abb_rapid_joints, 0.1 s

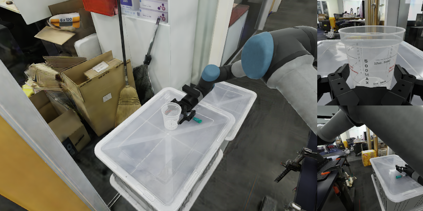R joints -218 -13 57 -62 -29 196, 702 -98 45, 17 97 -15, 99 -17 0, 76. Camera 385 408 713, 44 -56 -70, -81 -58 -5
MoveAbsJ [-217.5,-13.0,56.5,-62.0,-28.9,196.3], vmax, fine, tool0;
g_MoveTo 76.4;

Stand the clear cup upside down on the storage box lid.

MoveAbsJ [-217.5,-16.7,58.6,-60.5,-28.8,196.3], vmax, fine, tool0;
g_MoveTo 76.0;
